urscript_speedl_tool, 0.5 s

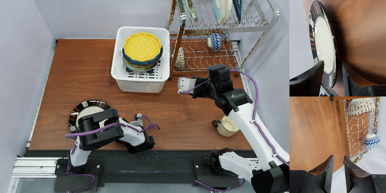R 242 742 465, -31 68 66, 12 -66 74, 20. L -161 941 337, -52 42 74, 45 87 -19, 35. Camera 971, 1 88 48, 100 -1 0

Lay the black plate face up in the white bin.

speedl(in_tool([0.000, 0.000, 0.000, 0.00, 0.00, 0.00]), a=5) # right
rq_move(194) # right
speedl(in_tool([0.001, -0.001, 0.002, 0.00, 0.00, 0.00]), a=5) # left
rq_move(255) # left
